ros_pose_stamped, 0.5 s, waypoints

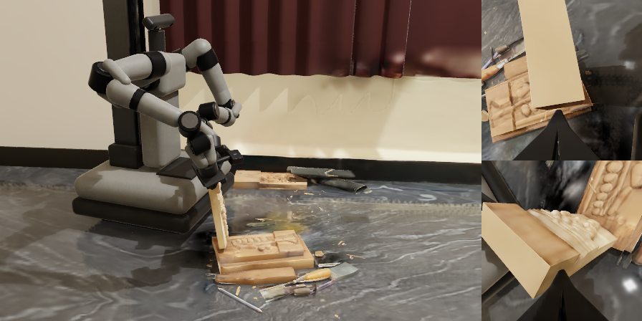R 347 -319 292, -11 56 -82, 73 -52 -45, 0. L 307 -202 279, 35 -57 -74, -94 -21 -28, 0. Camera 952 -1632 905, -34 88 -34, 93 36 0
right_pose: {position: {x: 0.3473, y: -0.3185, z: 0.2919}, orientation: {x: -0.868, y: -0.396, z: -0.068, w: 0.292}}
right_gripper: {position: 0.0000}
left_pose: {position: {x: 0.3066, y: -0.2018, z: 0.2791}, orientation: {x: 0.699, y: -0.618, z: 0.345, w: 0.103}}
left_gripper: {position: 0.0000}

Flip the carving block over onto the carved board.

right_pose: {position: {x: 0.3400, y: -0.3001, z: 0.2703}, orientation: {x: -0.856, y: -0.401, z: -0.068, w: 0.319}}
left_pose: {position: {x: 0.3139, y: -0.2083, z: 0.2842}, orientation: {x: 0.689, y: -0.614, z: 0.367, w: 0.112}}
